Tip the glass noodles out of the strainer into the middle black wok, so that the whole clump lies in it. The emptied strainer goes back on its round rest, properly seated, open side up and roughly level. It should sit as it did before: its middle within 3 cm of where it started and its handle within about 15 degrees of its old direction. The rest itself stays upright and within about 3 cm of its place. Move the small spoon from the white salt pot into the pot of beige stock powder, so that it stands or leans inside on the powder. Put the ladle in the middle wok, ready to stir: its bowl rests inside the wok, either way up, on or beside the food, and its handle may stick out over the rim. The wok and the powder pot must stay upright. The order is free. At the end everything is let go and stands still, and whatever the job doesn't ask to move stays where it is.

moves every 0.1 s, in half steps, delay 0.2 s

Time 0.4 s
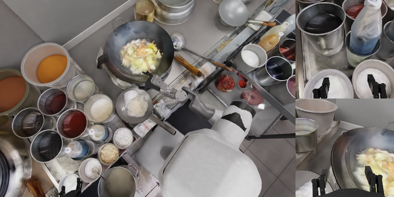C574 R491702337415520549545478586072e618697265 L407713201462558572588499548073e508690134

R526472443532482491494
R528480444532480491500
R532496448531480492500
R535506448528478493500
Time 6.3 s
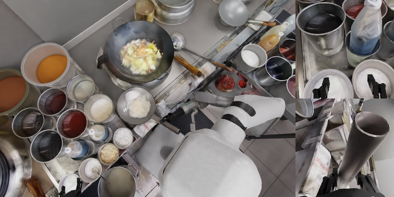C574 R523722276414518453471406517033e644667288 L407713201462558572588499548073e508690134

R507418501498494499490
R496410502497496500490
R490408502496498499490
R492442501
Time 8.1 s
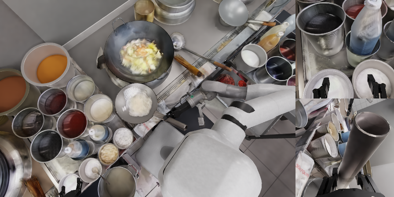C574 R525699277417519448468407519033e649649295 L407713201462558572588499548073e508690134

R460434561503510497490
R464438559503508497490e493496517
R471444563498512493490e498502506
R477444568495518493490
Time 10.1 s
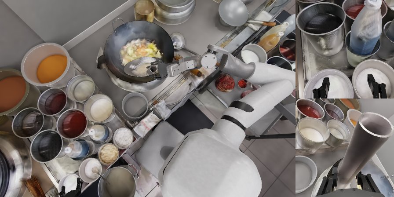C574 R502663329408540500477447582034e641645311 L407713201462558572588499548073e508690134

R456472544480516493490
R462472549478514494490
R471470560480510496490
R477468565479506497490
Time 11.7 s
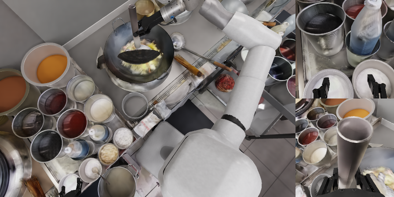C574 R487647369415550482490519598031e609622336 L407713201462558572588499548073e508690134

R505472449503498503472
R507468447507498504472
R506462444510496504490
R505464449510498504490
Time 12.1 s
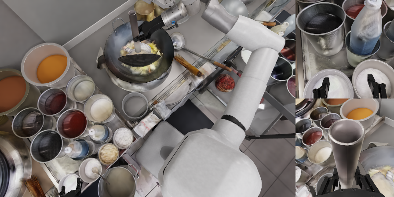C574 R487645362416550482491519598030e613623335 L407713201462558572588499548073e508690134

R503468457509498505490
R503480476506498502490
R502482483506500502490
R503482481
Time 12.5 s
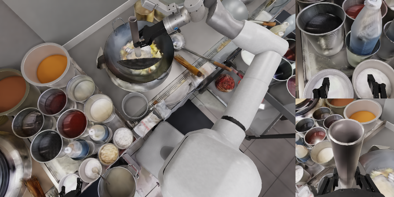C574 R488640352415550485490512599030e617625333 L407713201462558572588499548073e508690134

R503482479503498503490
R503484484
R502484489503498503490
R502484489505498504490
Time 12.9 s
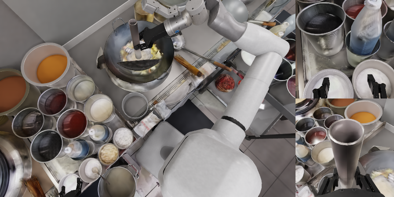C574 R489638347415551486490509599030e619626332 L407713201462558572588499548073e508690134

R501486490
R502486489504500501490
R501488493
R500488497
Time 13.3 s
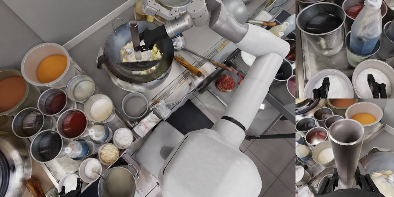C574 R489637345415551487489507599030e620626332 L407713201462558572588499548073e508690134

R500492500
R500492500
R500492503
R500492503
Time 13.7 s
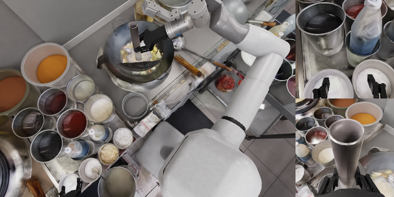C574 R489636344415551488489506599030e620626332 L407713201462558572588499548073e508690134

R500494503
R500496503
hold
hold
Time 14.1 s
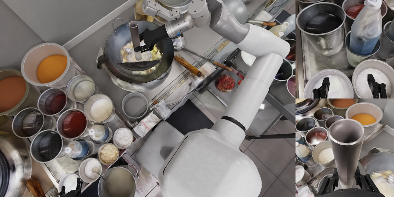C574 R489636344415550488489506599030e620626332 L407713201462558572588499548073e508690134

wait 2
R517512478512490505490
R533524457526482510490
R540530445529480509490
R542530443527478508490
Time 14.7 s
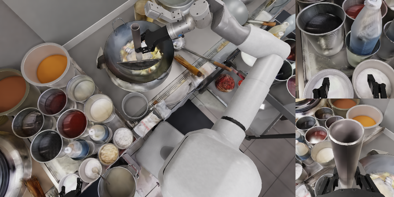C574 R492637342414549487484498599030e622629330 L407713201462558572588499548073e508690134

R542530443526478510490
R540532445528480511490
R540536445528478511490
R539536444526478510490
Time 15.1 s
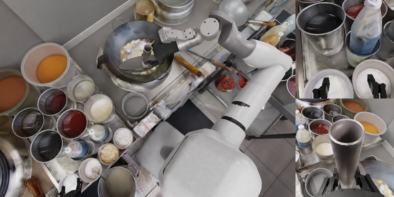C574 R500642331412545484470475592030e631639323 L407713201462558572588499548073e508690134

R535540445525480511490
R533542444523478513490
R532546446522478511490
R529548446522478514490
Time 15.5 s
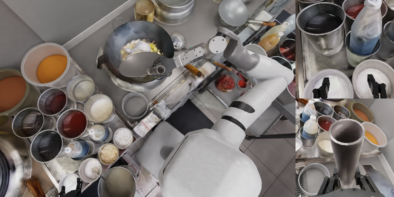C574 R508649320411541479459453578030e639648313 L407713201462558572588499548073e508690134

R516530466511486509490
R515532465508488507490
R518544455517480515490
R513534464511488509490e515492474
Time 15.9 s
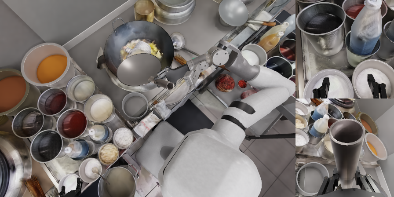C574 R513656311411537472454439564030e644653303 L407713201462558572588499548073e508690134

R512536465508490509490
R514544454515484516490
R512538462506490508490
R512538462506488508490
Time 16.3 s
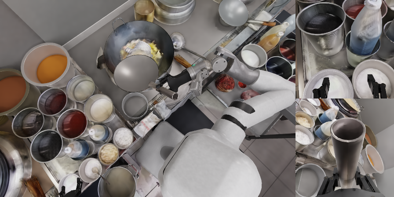C574 R515663304412532464453427550030e647651298 L407713201462558572588499548073e508690134

R514546451517482515490
R510532461506486511490
R510532464504488511490
R513544458511484515490
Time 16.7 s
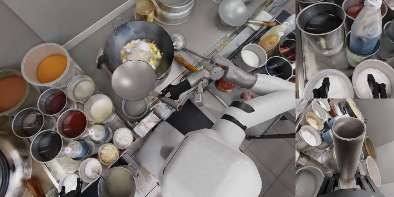C574 R518671296415528456454419537030e648649296 L407713201462558572588499548073e508690134

R509530465506486511490
R508530470504492511490
R512544462505494512490e502542459
R513544458502494510490e500546452
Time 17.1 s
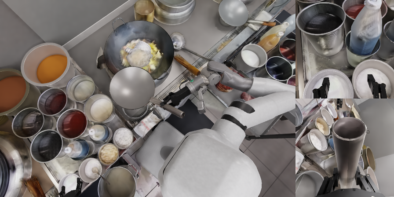C574 R521680289417526450458413525030e648652294 L407713201462558572588499548073e508690134

R510540464501498511490
R512546465501500511490
R512550462499502510490
R504526474498502509490
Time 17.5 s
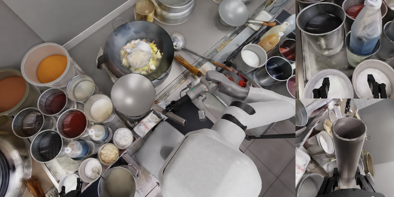C574 R524691282418524448462409518030e648660284 L407713201462558572588499548073e508690134

R502528483496502507490e494518473
R506546484498500509490e490522472
R510560480498500506490
R502532489498502506490
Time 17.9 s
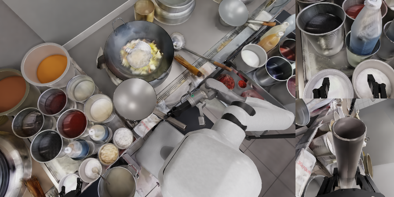C574 R527701278417521448466407517030e646667273 L407713201462558572588499548073e508690134

R487530494496506507490
R480548493499506507490e482528490
R476558494499508507490e483524498
R473556495498508506490
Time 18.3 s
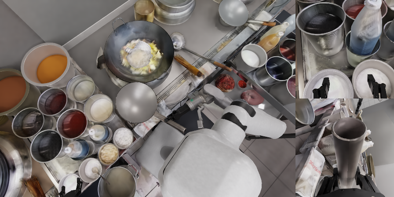C574 R527713276416520450468407516030e642674266 L407713201462558572588499548073e508690134

R467548498496512505490
R467536501496512505490e490514515
R479516497496506505490e508494539
R491518492499500502490
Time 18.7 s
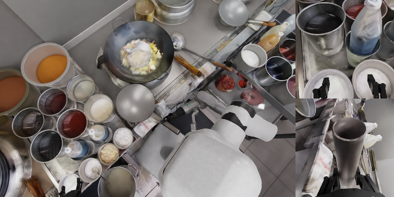C574 R523726276412519456471406518030e638680264 L407713201462558572588499548073e508690134

R488520495500504503490
R486518501499506504490e502498528
R487510499e505494539
R497506495
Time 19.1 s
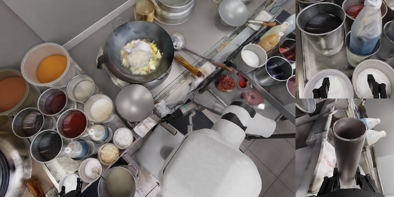C574 R520731276411518458472406519030e638680268 L407713201462558572588499548073e508690134

R497502495
R494504498
R493506499e500498521
R493506499500502503490e500496524
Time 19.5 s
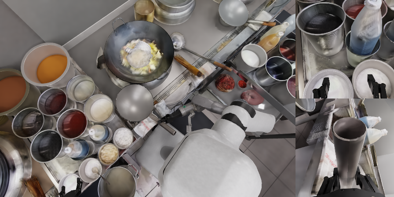C574 R520734276411518458472406519030e638680273 L407713201462558572588499548073e508690134

R495506496
R497502495
R494496498499502504523
R494492498499502504523
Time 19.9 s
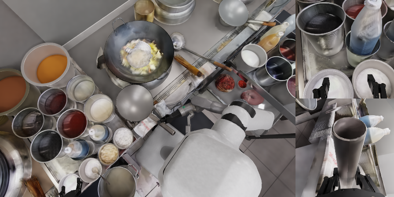C574 R520737277411518459472406519030e638680276 L407713201462558572588499548073e508690134

R497494495499500502519
R498498496
R500498494
R501500496
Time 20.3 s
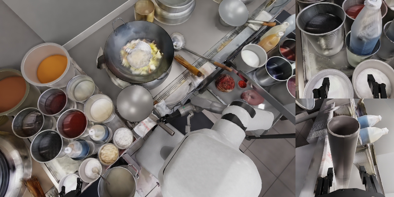C574 R519736277410517459474405519052e638680276 L407713201462558572588499548073e508690134

hold
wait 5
R526492512
R553486525
R551490524
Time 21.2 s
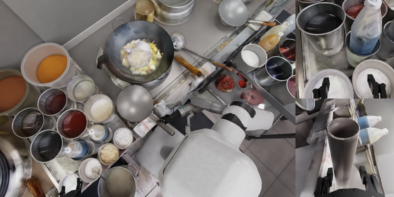C574 R520736277410516459474405520052e638679276 L407713201462558572588499548073e508690134

R536482526498512493500
R525470532494522489500e535446491
R516464533492526485500e534440482
R509464532490528484500
